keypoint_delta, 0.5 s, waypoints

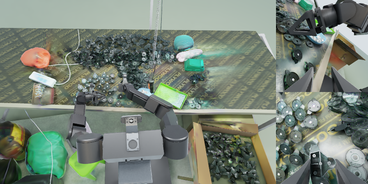R -156 1193 723, -41 74 54, 91 32 25, 40. L -280 1148 608, 97 19 13, 22 -57 -79, 29. Camera 1278, -2 87 49, 100 2 0

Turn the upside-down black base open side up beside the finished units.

R472526501554527514537493513 L508481507492541480492522500
